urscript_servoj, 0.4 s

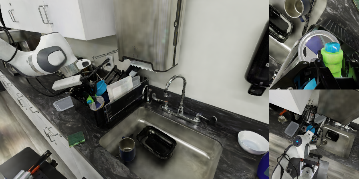R joints -46 -16 58 -151 0 150 -13, 459 46 338, 19 -21 -96, -38 88 -27, 36. Camera 75 -471 742, 73 46 -51, 52 -85 -4
servoj([-0.7975, -0.2860, 1.0119, -2.6352, -0.0066, 2.6238, -0.2291])
rq_move(152)

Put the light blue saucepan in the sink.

servoj([-0.7975, -0.2857, 1.0139, -2.6445, -0.0241, 2.6475, -0.2166])
rq_move(253)
